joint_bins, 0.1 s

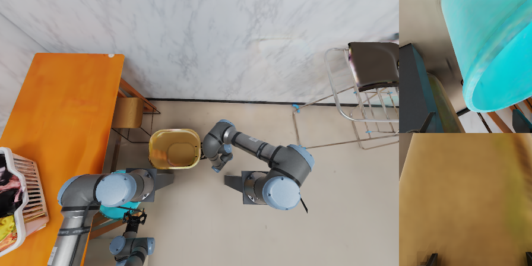R joints -40 -218 -74 78 128 157, 245 37 250, -5 89 -45, -100 -6 1, 87. L joints -266 -168 -116 -35 85 25, -194 447 371, 74 14 -65, 16 91 37, 88. Camera 67 1 1514, 27 0 -96, 2 -100 0

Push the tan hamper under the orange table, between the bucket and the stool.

130 128 129 128 126 129 255 128 128 128 128 128 128 255
